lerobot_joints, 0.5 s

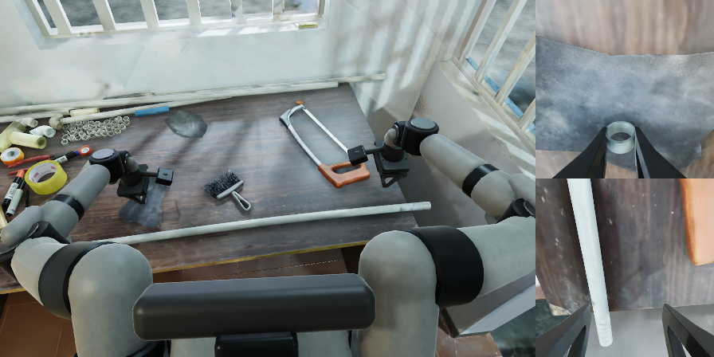R joints -48 62 -47 -94 -14 18 -77, 484 -343 112, 0 -1 -100, 100 -1 0, 52. L joints -42 45 -43 -71 -24 10 -73, 520 336 21, 0 0 -100, -100 0 0, 20. Camera -94 -7 839, 63 -3 -78, -5 -100 -1
{"right_j1.pos": -48.1, "right_j2.pos": 61.9, "right_j3.pos": -46.8, "right_j4.pos": -93.8, "right_j5.pos": -13.9, "right_j6.pos": 17.9, "right_j7.pos": -77.1, "right_grip.pos": 58, "left_j1.pos": -42.4, "left_j2.pos": 44.8, "left_j3.pos": -42.5, "left_j4.pos": -71.5, "left_j5.pos": -23.6, "left_j6.pos": 9.5, "left_j7.pos": -73.3, "left_grip.pos": 22}

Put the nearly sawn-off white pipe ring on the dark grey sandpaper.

{"right_j1.pos": -48.1, "right_j2.pos": 61.9, "right_j3.pos": -46.8, "right_j4.pos": -93.8, "right_j5.pos": -13.9, "right_j6.pos": 17.9, "right_j7.pos": -77.1, "right_grip.pos": 59, "left_j1.pos": -41.1, "left_j2.pos": 44.3, "left_j3.pos": -40.1, "left_j4.pos": -71.8, "left_j5.pos": -25.5, "left_j6.pos": 9.1, "left_j7.pos": -74.2, "left_grip.pos": 0}
